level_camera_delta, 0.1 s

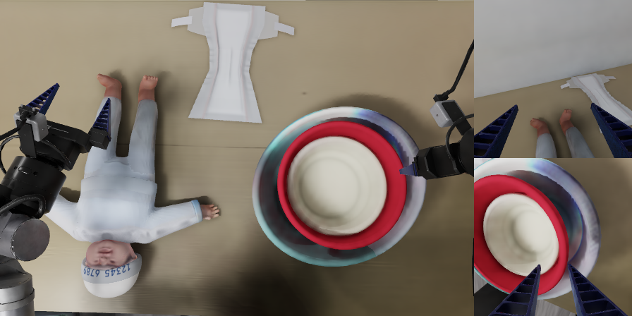R 346 771 89, -30 95 3, 94 29 17, 40. L -302 713 224, 27 24 93, 96 1 -28, 103. Camera 970, -1 99 14, 100 1 0

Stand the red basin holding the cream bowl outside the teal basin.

R509504499495500500499
